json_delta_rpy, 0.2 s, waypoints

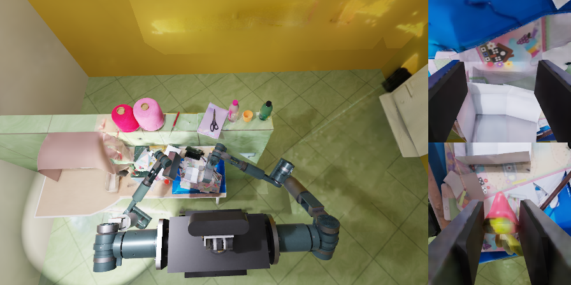R 360 42 138, 5 17 -98, 97 -25 1, 22. L 391 214 66, -6 -24 -97, 97 -24 0, 45. Camera 23 12 1379, 39 -2 -92, -4 -100 0

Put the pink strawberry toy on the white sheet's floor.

{"right": {"position": {"x": -7.6, "y": 31.4, "z": -23.7}, "rotation": {"roll": -0.9, "pitch": 0.6, "yaw": 0.1}, "grip": 0.24}, "left": {"position": {"x": -0.1, "y": -0.1, "z": 0.0}, "rotation": {"roll": 0.0, "pitch": 0.0, "yaw": 0.1}}}
